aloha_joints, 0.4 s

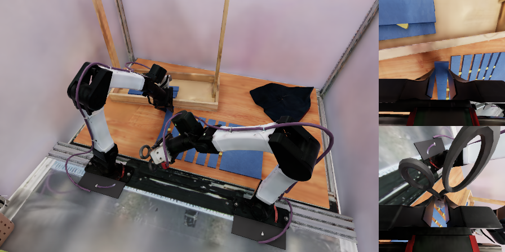R joints 74 85 48 2 -31 -74, 65 113 132, -30 82 -49, 43 57 70, 26. L joints -15 97 58 -19 7 -22, 358 171 46, 48 -26 -84, 1 -95 30, 35. Camera -325 -133 810, 61 18 -77, 28 -96 0
[-0.267, 1.686, 1.009, -0.324, 0.126, -0.386, 0.40, 1.283, 1.492, 0.843, 0.034, -0.539, -1.294, 0.29]

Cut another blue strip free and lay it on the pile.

[-0.270, 1.689, 1.008, -0.329, 0.123, -0.386, 0.22, 1.249, 1.523, 0.874, 0.024, -0.561, -1.317, 0.00]
